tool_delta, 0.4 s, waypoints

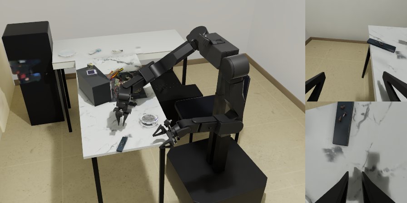R -188 1154 1448, -13 93 -36, -99 -10 10, 23. L 28 1138 1280, -88 35 -31, -34 -2 94, 99. Camera 1213, 0 56 83, 100 0 0

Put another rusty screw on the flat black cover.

R405540463509484453501 L499498500
